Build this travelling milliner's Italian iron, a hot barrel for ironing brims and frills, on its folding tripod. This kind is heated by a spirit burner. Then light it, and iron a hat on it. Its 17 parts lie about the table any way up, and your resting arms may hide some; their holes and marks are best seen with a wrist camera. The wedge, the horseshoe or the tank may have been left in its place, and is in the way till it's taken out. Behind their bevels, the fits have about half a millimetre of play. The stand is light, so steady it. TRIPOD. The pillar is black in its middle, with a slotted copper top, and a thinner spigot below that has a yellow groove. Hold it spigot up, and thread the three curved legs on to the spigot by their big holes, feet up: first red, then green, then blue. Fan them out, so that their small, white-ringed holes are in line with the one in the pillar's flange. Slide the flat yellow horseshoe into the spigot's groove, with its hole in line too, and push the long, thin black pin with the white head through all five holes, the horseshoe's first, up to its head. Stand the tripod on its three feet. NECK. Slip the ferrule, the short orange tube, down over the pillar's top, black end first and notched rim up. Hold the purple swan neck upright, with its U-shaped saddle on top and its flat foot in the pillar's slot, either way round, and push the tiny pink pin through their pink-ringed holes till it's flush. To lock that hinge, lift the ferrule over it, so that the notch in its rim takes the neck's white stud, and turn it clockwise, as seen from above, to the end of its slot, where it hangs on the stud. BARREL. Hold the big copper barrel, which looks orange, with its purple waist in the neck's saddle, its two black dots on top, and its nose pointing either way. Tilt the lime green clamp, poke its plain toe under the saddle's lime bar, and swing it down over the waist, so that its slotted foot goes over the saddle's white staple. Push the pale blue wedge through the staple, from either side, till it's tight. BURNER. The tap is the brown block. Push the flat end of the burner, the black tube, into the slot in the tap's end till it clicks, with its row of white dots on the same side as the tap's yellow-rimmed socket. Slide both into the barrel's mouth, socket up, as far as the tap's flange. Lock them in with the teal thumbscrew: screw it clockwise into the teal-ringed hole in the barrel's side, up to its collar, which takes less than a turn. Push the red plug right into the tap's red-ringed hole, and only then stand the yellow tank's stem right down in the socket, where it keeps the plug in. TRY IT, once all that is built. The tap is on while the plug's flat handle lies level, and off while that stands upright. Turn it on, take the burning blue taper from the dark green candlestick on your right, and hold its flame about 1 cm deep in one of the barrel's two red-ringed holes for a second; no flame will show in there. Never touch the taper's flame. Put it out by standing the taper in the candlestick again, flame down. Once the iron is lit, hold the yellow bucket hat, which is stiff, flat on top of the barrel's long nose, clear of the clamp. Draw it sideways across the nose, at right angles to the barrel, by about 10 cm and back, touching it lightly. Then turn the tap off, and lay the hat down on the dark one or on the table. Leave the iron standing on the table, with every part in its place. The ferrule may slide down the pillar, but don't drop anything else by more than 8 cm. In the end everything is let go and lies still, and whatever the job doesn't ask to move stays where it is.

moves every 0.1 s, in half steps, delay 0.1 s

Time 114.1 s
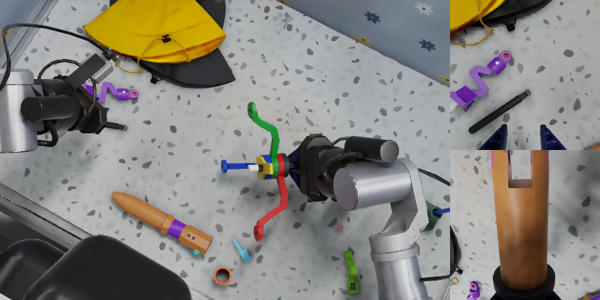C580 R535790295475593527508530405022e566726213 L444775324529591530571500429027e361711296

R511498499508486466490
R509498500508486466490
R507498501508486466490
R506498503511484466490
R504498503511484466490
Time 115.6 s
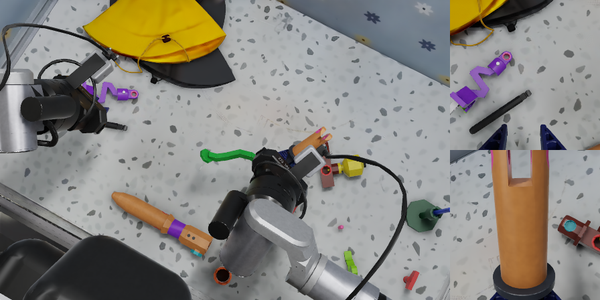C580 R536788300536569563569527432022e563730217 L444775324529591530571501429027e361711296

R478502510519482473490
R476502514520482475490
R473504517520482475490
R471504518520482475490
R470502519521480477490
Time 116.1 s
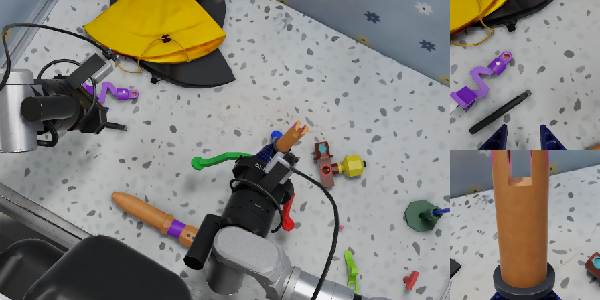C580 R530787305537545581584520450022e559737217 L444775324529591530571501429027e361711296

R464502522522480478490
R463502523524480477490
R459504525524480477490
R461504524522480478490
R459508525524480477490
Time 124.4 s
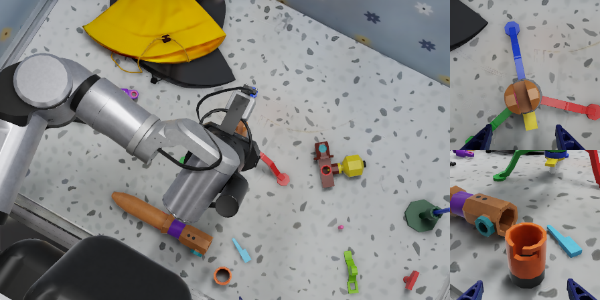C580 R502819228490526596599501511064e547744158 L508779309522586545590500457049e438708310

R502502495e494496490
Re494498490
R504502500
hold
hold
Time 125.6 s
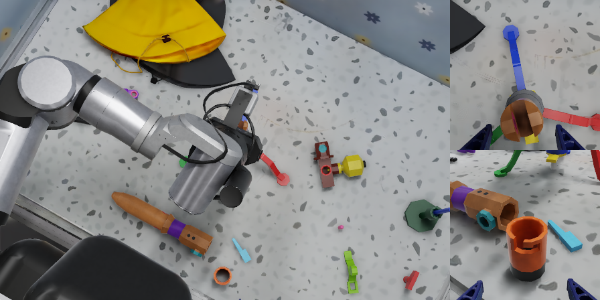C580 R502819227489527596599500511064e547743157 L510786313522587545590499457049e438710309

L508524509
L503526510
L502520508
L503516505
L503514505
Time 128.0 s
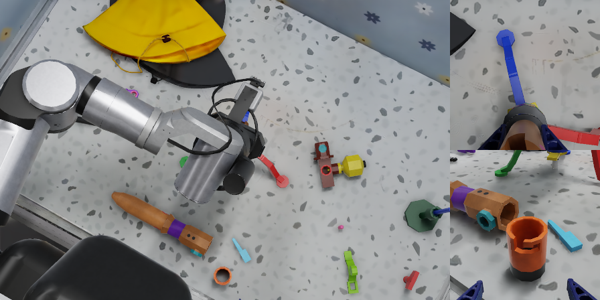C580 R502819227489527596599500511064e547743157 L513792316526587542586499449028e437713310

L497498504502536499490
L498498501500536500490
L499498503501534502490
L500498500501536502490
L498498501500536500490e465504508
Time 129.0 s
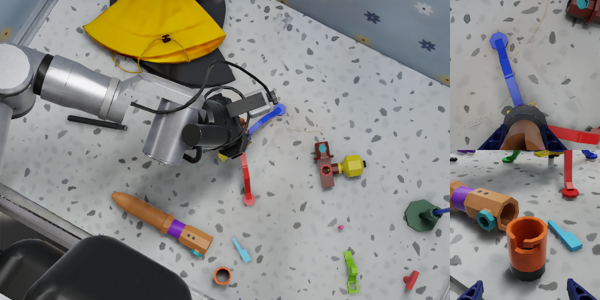C580 R502819227489527596599500511064e547743157 L513792314547587516533499405028e421711315

L498496505500534500490
L501496506500534500490
L500496504502534499490
L499496507502518499490e493508499
L499496507e496508500
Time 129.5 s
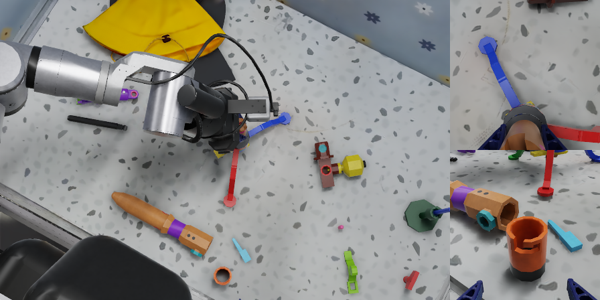C580 R502819227489527596599500511064e547743157 L513793314549587500501499400028e419710315

L502496503
L503496501
L503496501
L503496501
L503496501
hold
L501500502
L500504500
L500508500
L500512500
L497510499
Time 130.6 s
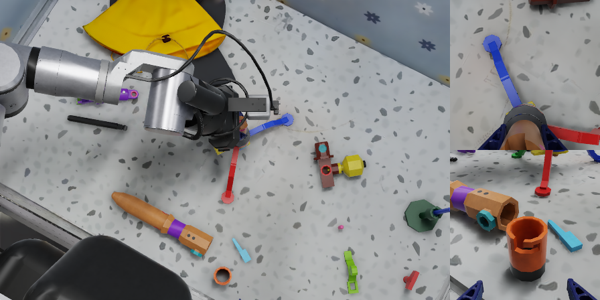C580 R502819227489527596599500511064e547743157 L514793315550587500500500400028e418711315

L496508500
L496508500
L496506500
L496506500
L496506500
L496506500
L497504499
L497504499
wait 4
L498502501500500500522
L498502501500500500522
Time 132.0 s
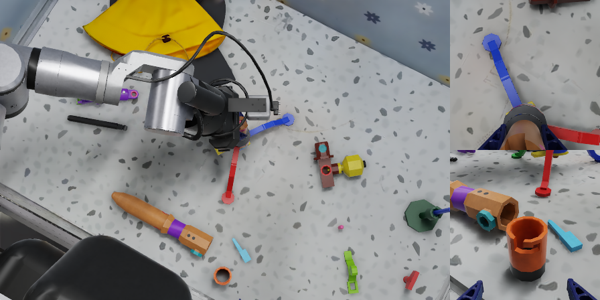C580 R502819227489527596599500511064e547743157 L514793315550587500500500400029e418712315

L500502500498500501517
L503496501
L503494501
L504494500
L503496501
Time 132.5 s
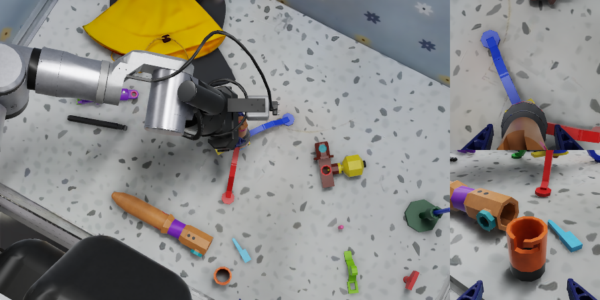C580 R502819227489527596599500511064e547743157 L513794315549587499500499400048e418711315

hold
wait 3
L477462499
L454424500
L443442509502500503506
L436480513502500508506
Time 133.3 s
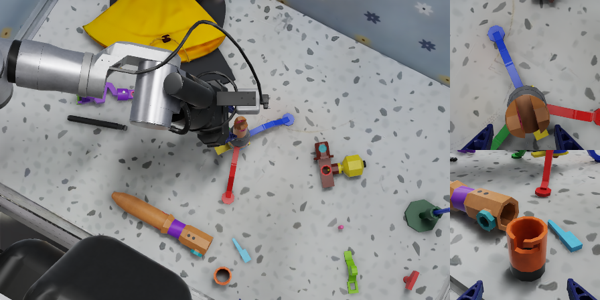C580 R502819227489527596599500511064e547743157 L505784316548588500501500400050e411706316

L438498512500500509500
L440512516499500510500e462504498
L436524518498500513500e466512496
L435526518498498513500
L437524522500498512500
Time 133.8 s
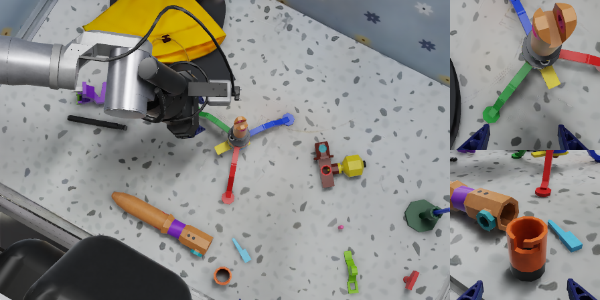C580 R502819227489527596599500511064e547743157 L491786320540591500501500400053e402704316

L433528519500498512500
L430530519498498513500
L430528519498498513500
L432528522499498514500
L432528522499498514500
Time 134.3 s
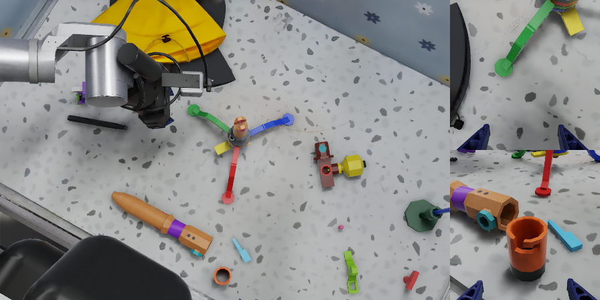C580 R502819227489527596599500511064e547743157 L474791326531595500502500400053e394704315

L432526522500498512500e473512492
L429528521498496513500e473514492
L434526521498496513500
L435524523500498512500
L431526520501498513500
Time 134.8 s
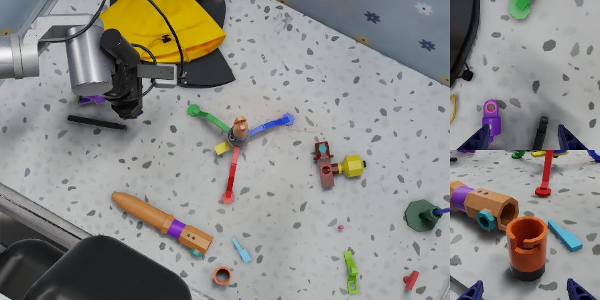C580 R502819227489527596599500511064e547743157 L458797332520598500503500400053e388705313

L430528519499498514500
L431528520499498514500
L429528521498496513500
L435526518500498512500
L456518511499498507500
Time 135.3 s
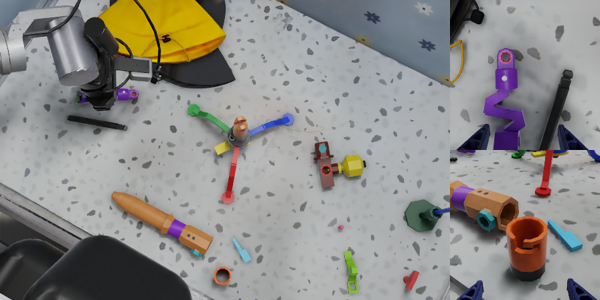C580 R502819227489527596599500511064e547743157 L441803338509600501504500400053e385705312

L465514508499500507500
L464514509499498507500
L464514509499498507500e491514496
L470512508e491514496
L480510505499500503500
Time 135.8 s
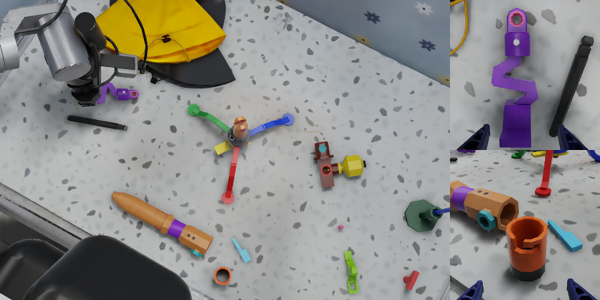C580 R502819227489527596599500511064e547743157 L432806341503600501505500400053e383706311

L484508504
L484508504500498504500
L483508503
L485508502
L485508502
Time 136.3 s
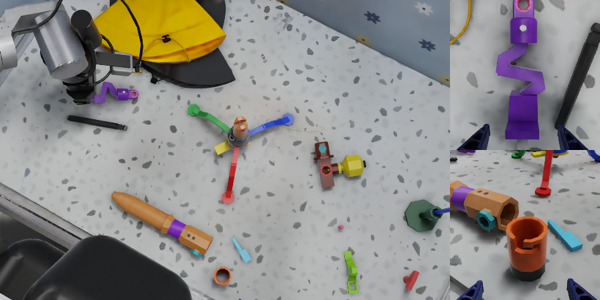C580 R502819227489527596599500511064e547743157 L429807342502600501505501400053e382707311

L485506502499500503500
L490506499
L495504498
L498504497
L498504497
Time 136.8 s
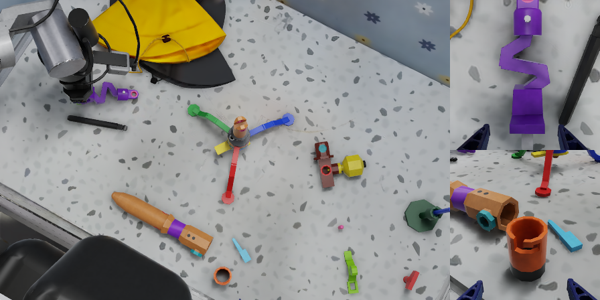C580 R502819227489527596599500511064e547743157 L427808343501600501505501400053e382707311

L498504497
L498504497
L498502497
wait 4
L500526500
L500548500
L499550498
L498528501
L501522502
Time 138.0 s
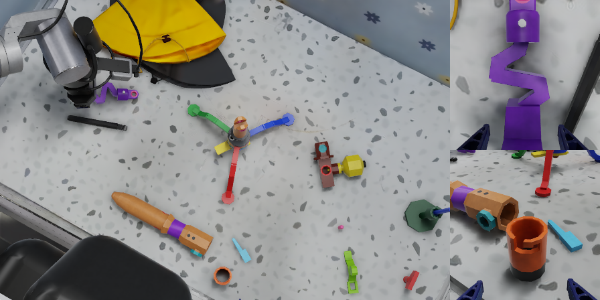C580 R502819227489527596599500511064e547743157 L427816342500600500505500400053e384712311

L502524503
L500524500
L499518503
L501516502
L501514502
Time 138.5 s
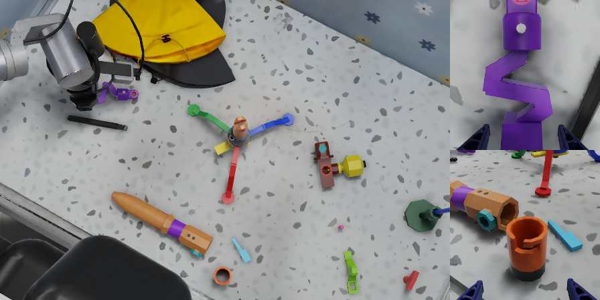C580 R502819227489527596599500511064e547743157 L427821342500600500505500400053e385715311

L501512502
L501512502
L501514502
L498508501
L499502503500500500460
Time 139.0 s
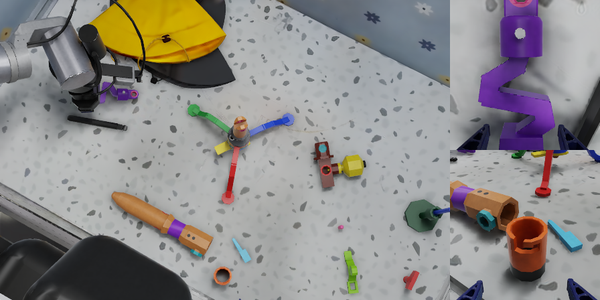C580 R502819227489527596599500511064e547743157 L427824342500600500505500400053e386717311

L502500503500500500460
L501500502500500500461
L503500501500500500473
L503500501500500500473
L503500501500500500473
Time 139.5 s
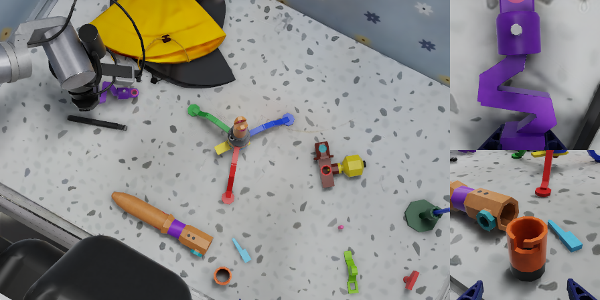C580 R502819227489527596599500511064e547743157 L427825343500600500505500400028e385715311

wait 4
L501452497497500499490
L501406493
L491424475487500498490
L484472443471500498490
L480494456478498501490
L478500462479496500490
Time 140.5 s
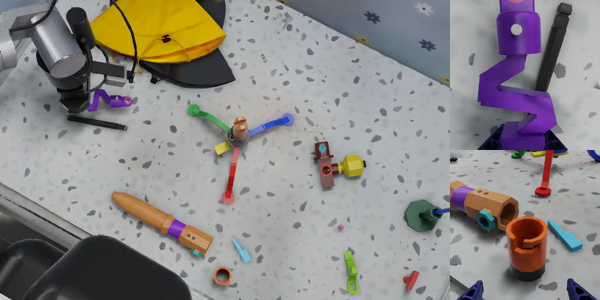C580 R502819227489527596599500511064e547743157 L425812334500599486505486401028e382710311

L475504443469498499490
L475506456478498501490
L480506456478496501490
L477504442469498499490e493530492
L477506455478498501490e493526492
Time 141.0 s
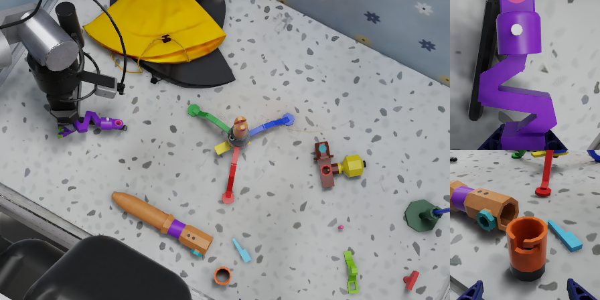C580 R502819227489527596599500511064e547743157 L419813321501593463506463407028e381713310

L482506455478496501490
L478504441469498499490
L478506453477496499490
L479508459479496500490
L479508454478498501490
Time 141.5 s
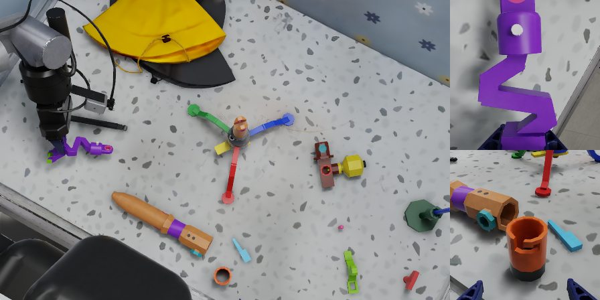C580 R502819227489527596599500511064e547743157 L414815308502582443508443418028e381719308

L480508456479498503490
L486504471485498502490
L492514486493498499490
L494522494e505528493
L494522494497500502490e507528492
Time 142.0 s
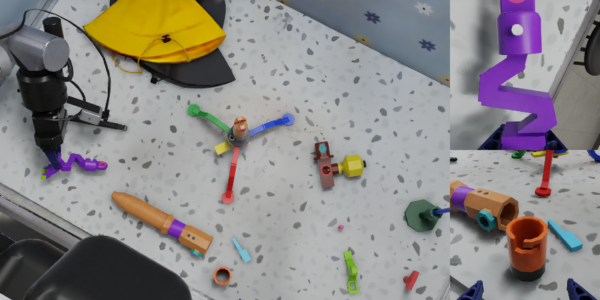C580 R502819227489527596599500511064e547743157 L411818300503574433509433426028e382725307

L498516497
L499512498
L497512499
L497512499
L496512497497500499490
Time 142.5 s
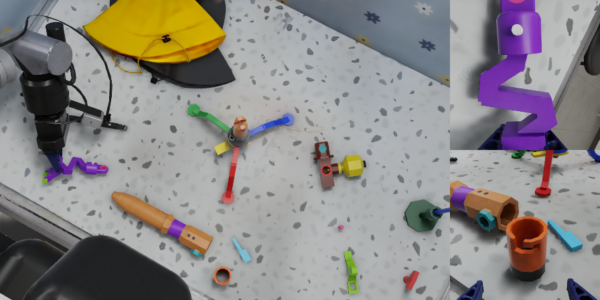C580 R502819227489527596599500511064e547743157 L411821299503573432509432427028e384729306

L496510497
L496506497
hold
hold
hold
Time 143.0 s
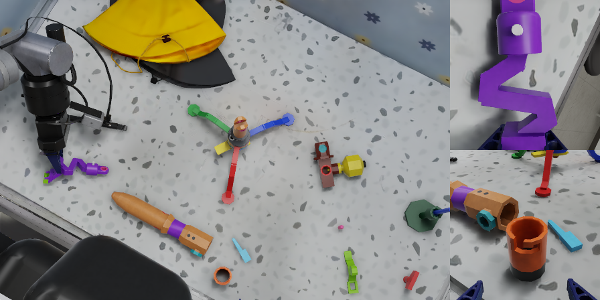C580 R502819227489527596599500511064e547743157 L411823299503573431509431428028e385730306

L497504499
L497508499
L497506499
hold
hold
hold
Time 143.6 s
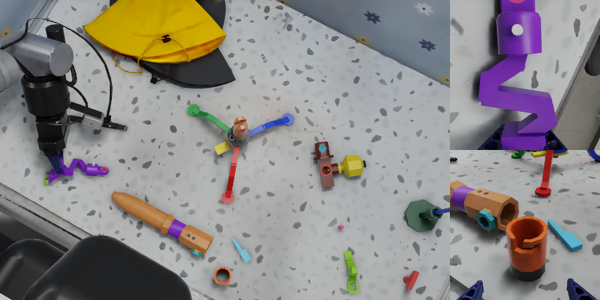C580 R502819227489527596599500511064e547743157 L411824299503572431509431428028e386731306

L498500501501500502526
L498500501501500502526
L500500500500500500521
hold
hold
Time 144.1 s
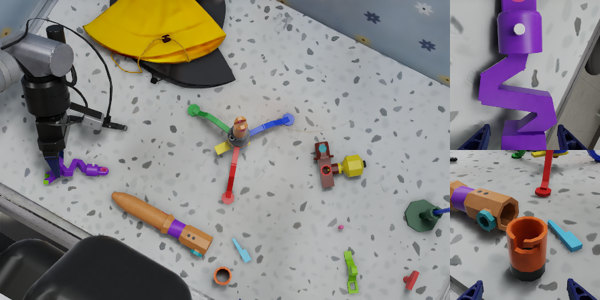C580 R502819227489527596599500511064e547743157 L410824299502572431509431428052e386731306

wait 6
L498466533
L498430565
L510420570501492497500
L520424551499488494500
L529458502495482491487
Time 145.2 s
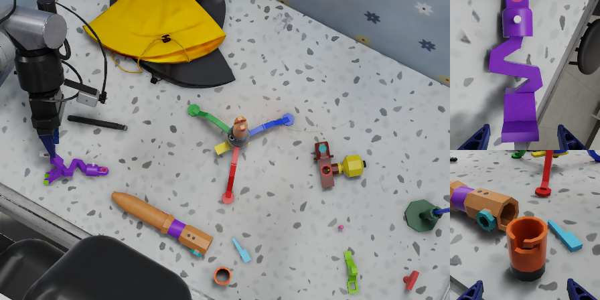C580 R502819227489527596599500511064e547743157 L411811309505571430511430429053e387726308

L540486461493476488487
L531500446491482489492
L532500447492480491500
L539500443491476489500
L527500450492482491500
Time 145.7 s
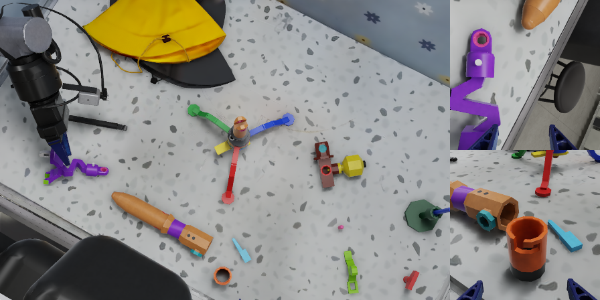C580 R502819227489527596599500511064e547743157 L421808300527566429518425437040e378724305

L530498451491478492500
L541496447490468490500
L522498462494480494500e466506473
L521496468494482497500e469504474
L538490465492470493500
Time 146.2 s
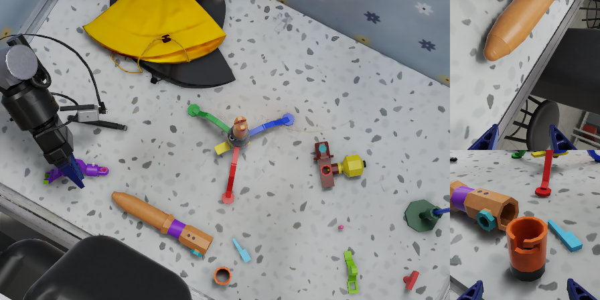C580 R502819227489527596599500511064e547743157 L429807289546559433525419447040e368723299

L532490459487466493500
L528490464488466495500
L524490470489464497500
L522488474489466497500
L517490481487466498500
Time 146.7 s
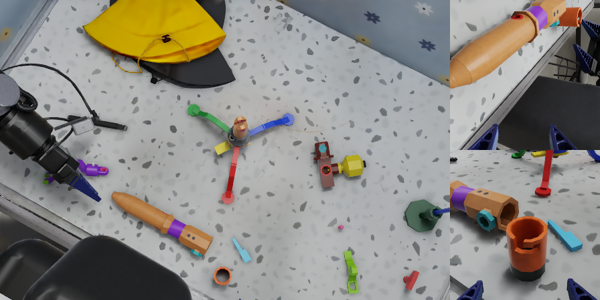C580 R502819227489527596599500511064e547743157 L438805280570549448537413467040e358721290

L515490487487464498500
L508492493488464500500
L504492495488466500500
L502492499489466501500
L498494501488466502500
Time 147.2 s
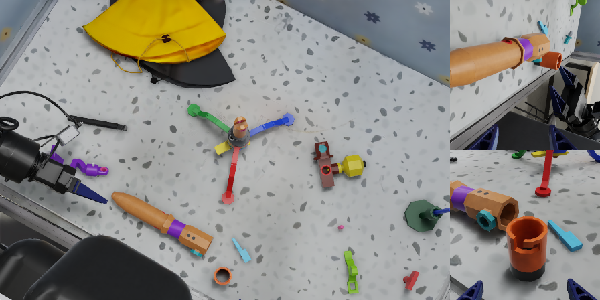C580 R502819227489527596599500511064e547743157 L440803279583544467543411488040e351718283

L493496504488466502500e471496448
L488498507489464504500e469500437
L484498512489464504500
L480498514489464504500
L477502515489464504500
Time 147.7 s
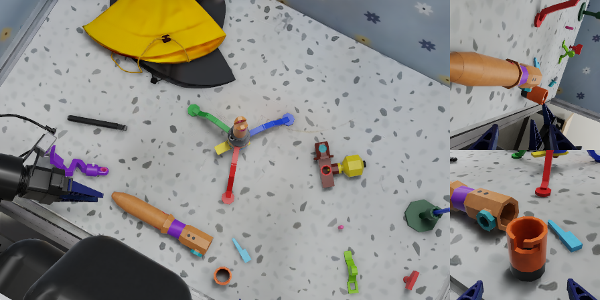C580 R502819227489527596599500511064e547743157 L438802281589545491546412513040e345715271

L473504513487464505500e480500431
L468508516490464506500e482502423
L462508519490464506500
L460512518488466507500
L457514517490466506500e495500430
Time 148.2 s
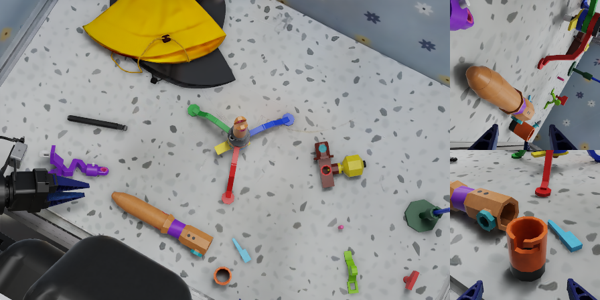C580 R502819227489527596599500511064e547743157 L430804286585550515542418538040e341714255

L452516516490464506500e497504421
L445520517489462509500
L448520513491468508500
L456516511492474507500
L462516510492478507500e506504453
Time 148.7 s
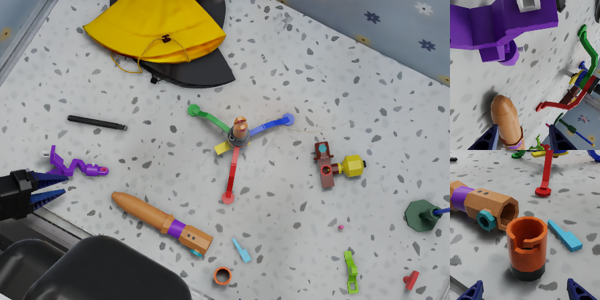C580 R502819227489527596599500511064e547743157 L417809289574558534532425558040e341713240

L481508506497488502500e508508461
L484504509499490503500
L481506506497488504500
L481506504497490504500
L484504504498492501500
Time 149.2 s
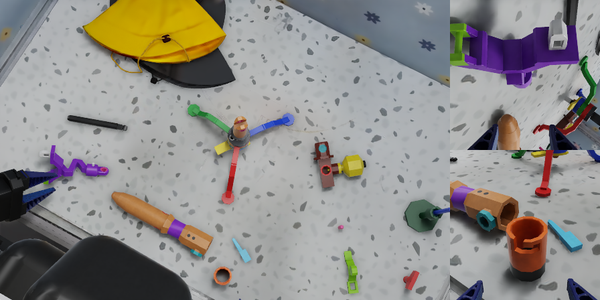C580 R502819227489527596599500511064e547743157 L411811291567562540527429564040e342714234

L487504505498492501500e506506478
L486506503498492501500e506506478
L487504505499492503500
L487504505497492504500
L493502504
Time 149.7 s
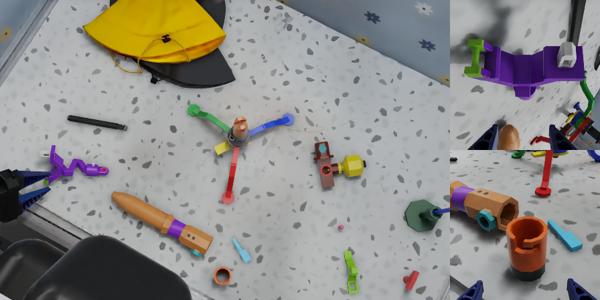C580 R502819227489527596599500511064e547743157 L408813292563564544524430568040e342714230

hold
hold
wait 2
R498506524500508500500 L515516510504498500500
R496510546502514499500 L527530519506496499500
R493508548503512501500 L532532516504496500500
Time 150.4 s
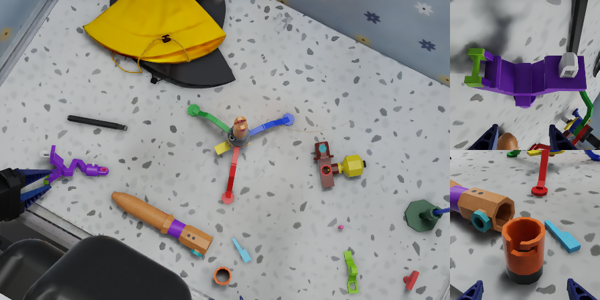C580 R502820231493527596600500507064e546745158 L409815293562564546522430567040e343716230

R498506524501506502500 L519520510
R500506521 L517514509
R499508523 L515516510
R500506525 L517516509
R499504519 L513514507
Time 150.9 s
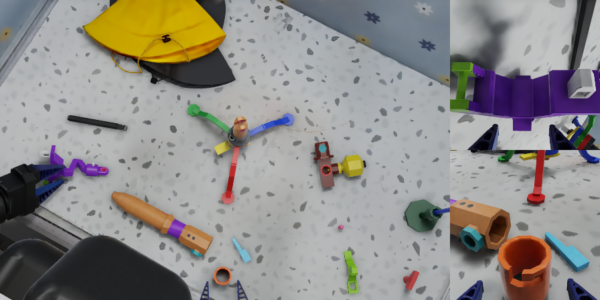C580 R501822238497526596600501503064e543749160 L414820297561563548521429567040e345724232

R500504516 L510510506
R499502514 L510508506
R501502513 L510510506
R501504513 L509510504
R499504514 L509510504
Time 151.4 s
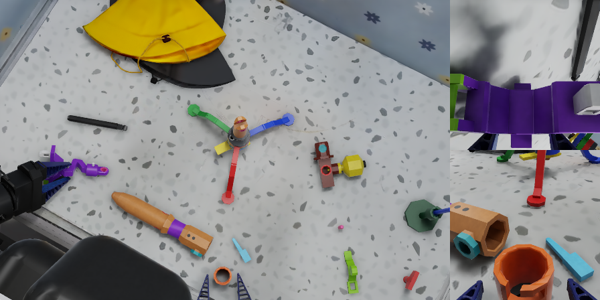C580 R501823242497526596600501503064e543750161 L416823299561563548521429567040e345727234

R499502510 L505506502
R500500504499500498460 L503502501500500500461
R500500500499500498460 L502500499500500500461
R500500500500500500460 L502500499500500500476
R500500500500500500464 L503500498500502500488
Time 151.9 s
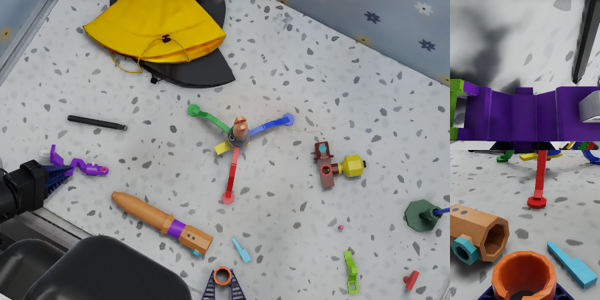C580 R501823243497526596600500503037e543751162 L417823299561563548521429567014e346728234

R500500500500500500464 L503500498500502500487
R500500500500500500464 L502500499502500499487
hold
hold
hold
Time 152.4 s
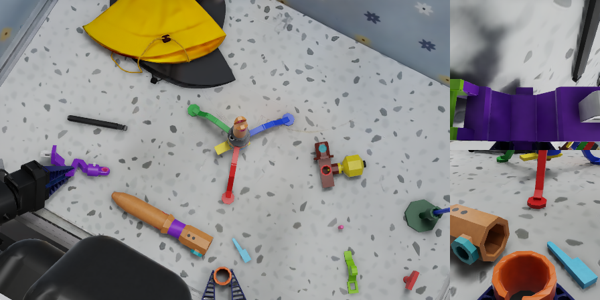C580 R501823243497526596600500503037e543750162 L417823299561563548521428566014e346729234

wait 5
R501456502
R502410503
R510400529501498502490
R514410554501494502490
R524418576503492501490
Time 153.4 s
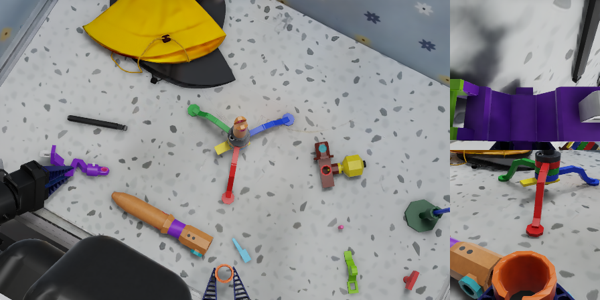C580 R503808247495528596600499505038e550742160 L417823299561563548521428566014e346729234

R526424582501492502490
R524428587503490501490
R522430588504488500490
R524434592503490498490
R521434594502490499490
